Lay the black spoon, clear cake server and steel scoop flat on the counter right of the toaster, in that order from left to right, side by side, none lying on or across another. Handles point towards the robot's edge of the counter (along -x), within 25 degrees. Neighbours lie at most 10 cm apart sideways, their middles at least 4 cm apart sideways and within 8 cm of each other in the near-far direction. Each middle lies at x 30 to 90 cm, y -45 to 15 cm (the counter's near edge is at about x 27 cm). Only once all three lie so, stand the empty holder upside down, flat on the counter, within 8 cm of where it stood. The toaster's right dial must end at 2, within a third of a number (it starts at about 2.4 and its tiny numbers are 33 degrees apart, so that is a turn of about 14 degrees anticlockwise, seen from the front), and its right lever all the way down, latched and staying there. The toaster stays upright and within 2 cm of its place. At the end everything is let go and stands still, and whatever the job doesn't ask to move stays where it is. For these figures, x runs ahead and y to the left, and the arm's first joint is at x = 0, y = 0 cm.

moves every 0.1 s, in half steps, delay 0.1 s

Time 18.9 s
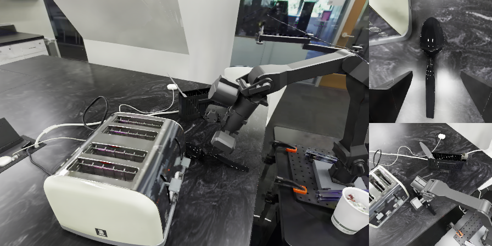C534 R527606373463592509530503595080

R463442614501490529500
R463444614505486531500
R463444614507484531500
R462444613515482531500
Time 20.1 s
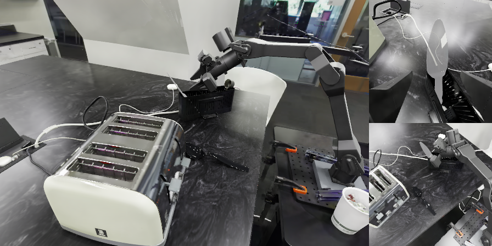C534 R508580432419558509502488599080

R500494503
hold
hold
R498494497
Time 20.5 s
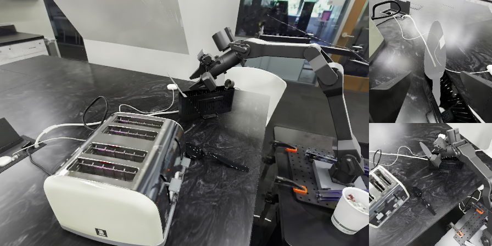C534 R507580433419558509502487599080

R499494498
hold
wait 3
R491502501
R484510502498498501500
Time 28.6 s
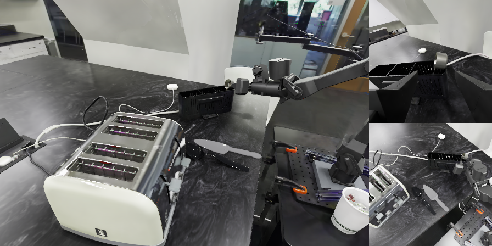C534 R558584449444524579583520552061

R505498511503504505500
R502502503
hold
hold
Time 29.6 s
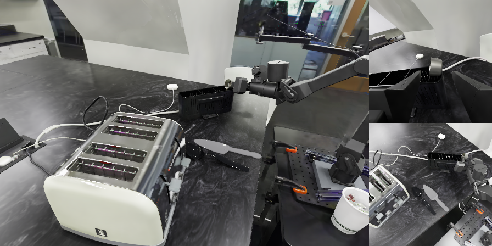C534 R557585454447520583584522549053

R467512550
R474508543
R480504534
R481504525
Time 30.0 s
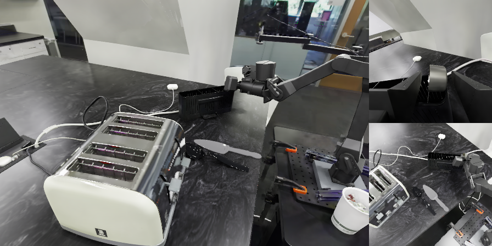C534 R552587463449520584586523546049

R490504514
R496502505
hold
hold
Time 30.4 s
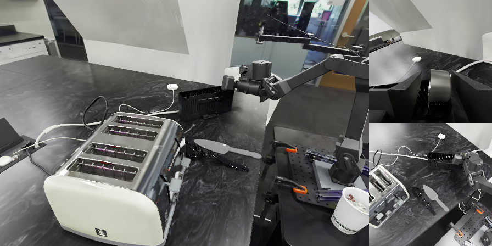C534 R550588466449520584585523546049

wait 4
R499500498500500500495
R500498500500500500495
R500500500500500500490
R500498500500500500490
R500500500500500500490
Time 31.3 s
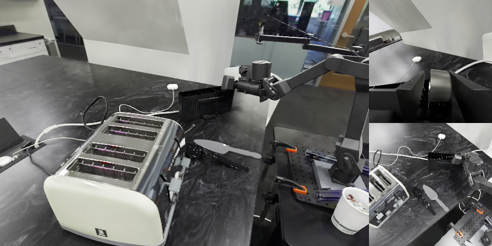C534 R550588466449520584585523546034

R500498500500500500490
R500498500500500500490
R500496500501500502490
R500488500500500500495
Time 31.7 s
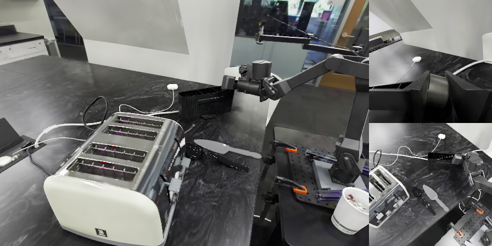C534 R550588466449520584585523547024

R500480500500500500495
R500448500500500500495
R500424500500500500505
R502394499
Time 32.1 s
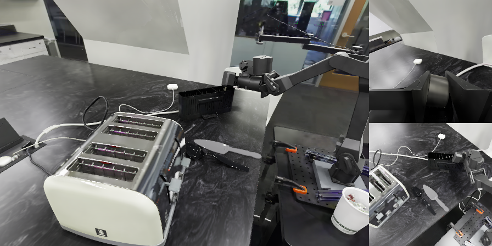C534 R550581466449520584585523546023

R502378499
R499402481490498485500
R494434463480494468500
R488498445468488444500
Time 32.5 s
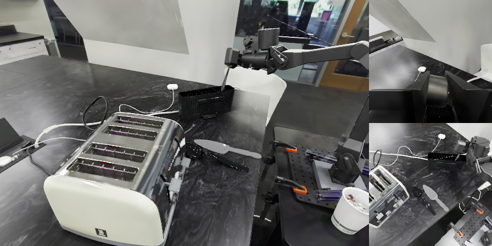C534 R549561464449526582586520547023

R486540434462486432500
R488562430461482424500
R489562429464480425500
R488564420469476424500
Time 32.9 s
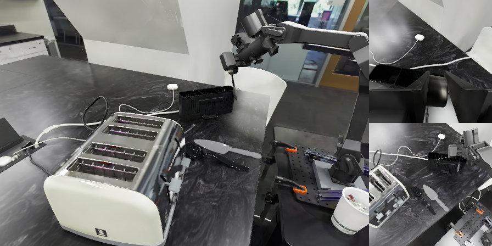C534 R547569450463567565583492555023

R486570414470472423500
R483578407475468430500
R481580401478466437500
R479582400487468453500
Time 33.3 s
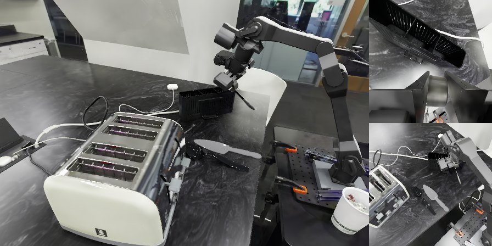C534 R545584431492589545559468574023

R477580398491468467500
R478582403497470478500
R479582407497472482500
R486580449500480490500
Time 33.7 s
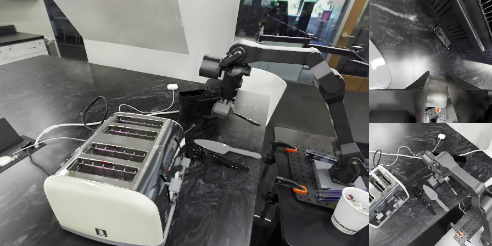C534 R541600411503592539534462586023

R492580486503488493500
R500564514
R500546517
R500530514
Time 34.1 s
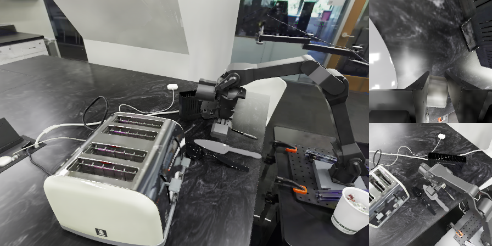C534 R540614407504591540525460588023

R501522512
R501510504
R501504502
hold
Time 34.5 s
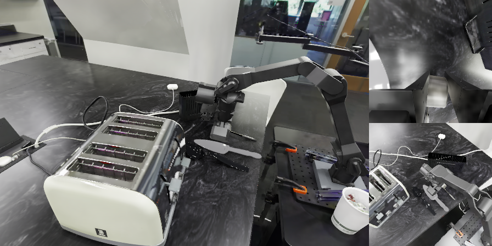C534 R541617409504591540525460588023

hold
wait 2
R496498491500502500519
R495496482500502500519
R490490472500500500512
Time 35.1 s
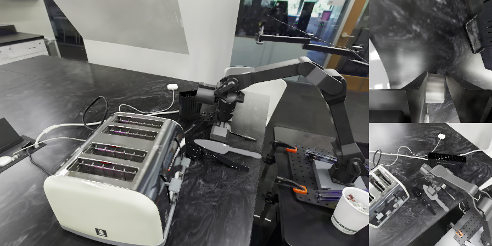C534 R540617408504591540525460588037

R488486469
R488468469
R491452470
R503438493492520510500
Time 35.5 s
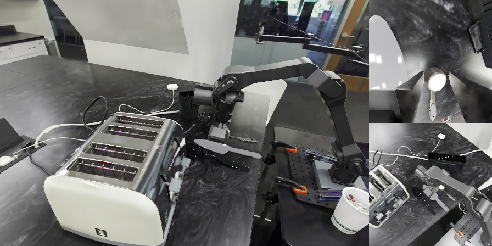C534 R538613402504591540525460588041

R512436516484540519500
R524448552477574533500
R534462569473594541500
R537470584469606544500
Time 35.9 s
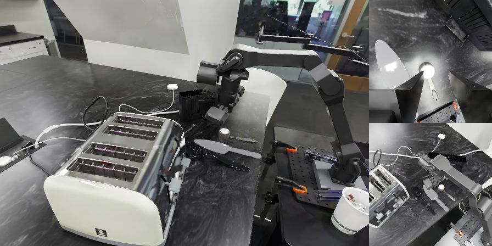C534 R540601407502596529560476576041

R539468587468610545500
R539466587466610546500
R539466587465610544500
R538464588464608543500
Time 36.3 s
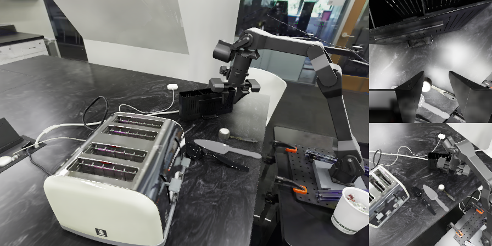C534 R547595426487599511599511512041

R539462590461606542500
R537464587460600540500
R535466585462594539500
R527472569467576533500
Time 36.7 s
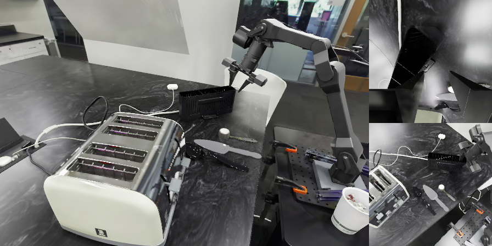C534 R555587446466594504573529438041

R523478557472562527500
R515486536481538518500
R509492523486524512500
R502496510493510505500
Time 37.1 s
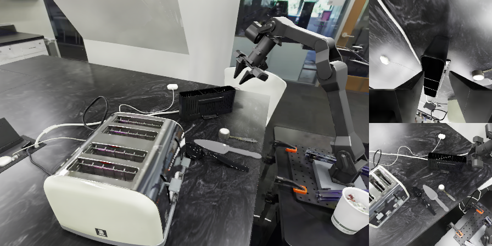C534 R559583457452588505539526412041

R501498504
hold
hold
hold
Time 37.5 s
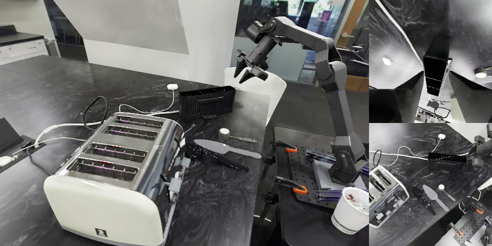C534 R559582457451587505536525410041

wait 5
R494510499499500498540
R490520500496500498540
R483534500493500497530
R476546500493500497509
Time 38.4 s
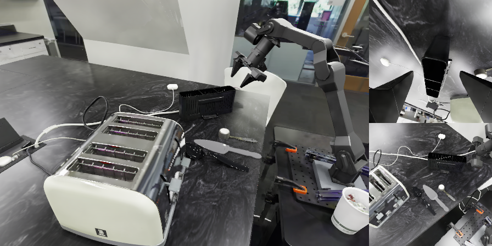C534 R558585457452588503537524410081

R473550500493500497500
R473548500493500497500
R476546500495500496500
R477546499495502496500
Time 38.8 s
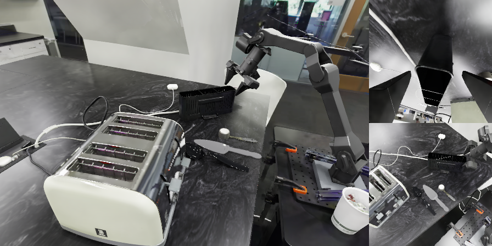C534 R553595457454589499538519409085

R482540498
R486532498496500498500
R493514500
R497506500
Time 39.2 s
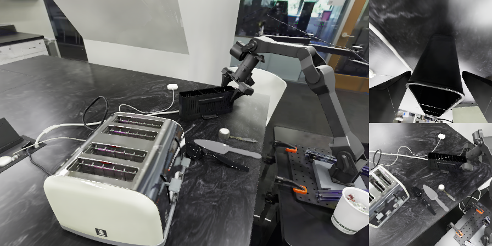C534 R550602456456590497537515409085

hold
hold
hold
hold
R501498502500500500460
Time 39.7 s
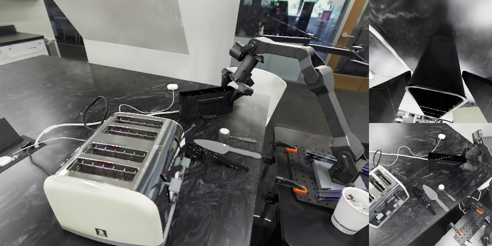C534 R549603456456590497537515409085

R499500498500500500460
R500498500500500500460
R500500500500500500460
R503494490500500500460
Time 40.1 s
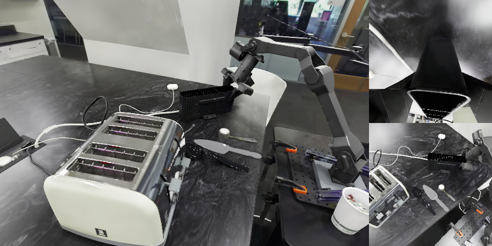C534 R549602456456590497537515409057

R507488483500500500460
R509456481504500502490
R505426482508498504490
R500404486528484512490
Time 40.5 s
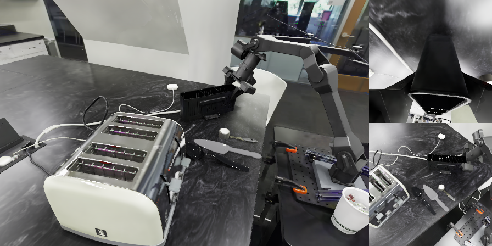C534 R551598454456590498538516409057

R495400482544470518490
R490410482560458519490
R487418482566454517490
R488424484570454517490
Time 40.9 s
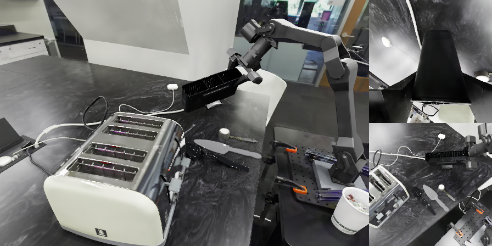C534 R549579451445582514552547429056

R487424485572456515490
R488432484575460513490
R488436484577462512490
R487450482577466509490
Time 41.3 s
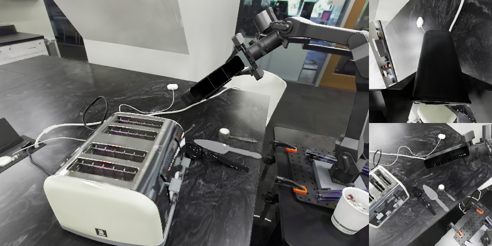C534 R546564447430564532560577479056

R487454482579468508490
R488466484581472507490
R488476484582476508490
R488488484582480508490
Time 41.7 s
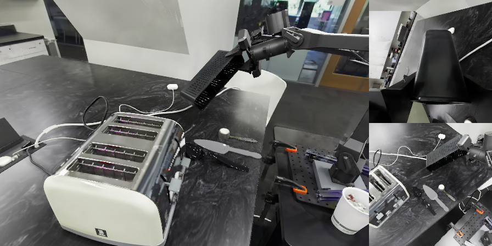C534 R543557443418539543555576535056

R488496484583484507490
R489506481583490507490
R489516481585494506490
R492520481585498509490
